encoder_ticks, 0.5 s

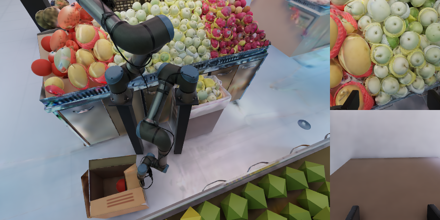R joints -297 -216 -44 -3 82 -136, -407 153 326, -5 14 -99, -95 -33 0, 87. L joints -45 -53 -110 -86 72 41, 367 296 1469, 47 1 -88, 1 -100 0, 88. Camera -745 -70 1891, 59 -1 -80, -1 -100 0
-1328,-411,1546,2014,2985,498,87,1535,1441,798,1064,2871,2510,88

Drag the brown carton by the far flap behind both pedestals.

-1355,-412,1573,1992,2988,461,88,1535,1441,798,1064,2871,2510,88
